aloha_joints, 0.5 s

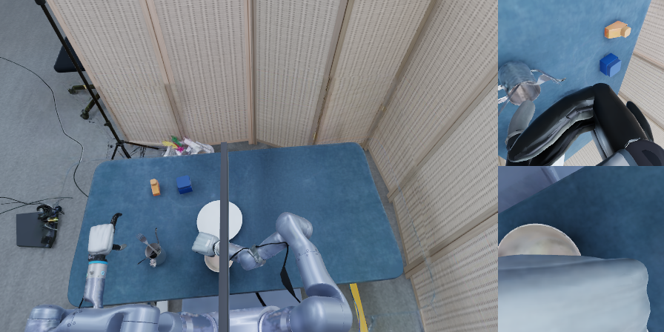R joints 87 -105 9 -84 -24 39 -60, 308 126 58, -27 3 -96, 40 91 -8, 2, tips -9 103 95, -30 113 127, -29 79 78, -42 81 65, -57 77 56. L joints -8 -71 -7 -82 83 85 -4, 367 432 218, 55 -43 -72, 80 4 59, 104, tips 15 64 136, 28 156 142, 31 72 91, 42 74 73, 59 72 66. Camera -94 -32 1301, 55 -2 -83, -6 -100 -1
[-0.145, -1.246, -0.121, -1.433, 1.457, 1.475, -0.063, 1.00, 0.015, 0.064, 0.136, 0.028, 0.156, 0.142, 0.031, 0.072, 0.091, 0.042, 0.074, 0.073, 0.059, 0.072, 0.066, 1.521, -1.829, 0.158, -1.473, -0.425, 0.685, -1.050, 0.02, -0.009, 0.103, 0.095, -0.030, 0.113, 0.127, -0.029, 0.079, 0.078, -0.042, 0.081, 0.065, -0.057, 0.077, 0.056]

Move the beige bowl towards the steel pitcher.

[-0.145, -1.246, -0.121, -1.433, 1.457, 1.475, -0.063, 1.00, 0.015, 0.064, 0.136, 0.028, 0.156, 0.142, 0.031, 0.072, 0.091, 0.042, 0.074, 0.073, 0.059, 0.072, 0.066, 1.563, -1.911, 0.187, -1.329, -0.480, 0.581, -1.022, 0.00, -0.009, 0.103, 0.096, -0.030, 0.113, 0.127, -0.029, 0.079, 0.078, -0.042, 0.081, 0.065, -0.057, 0.077, 0.056]
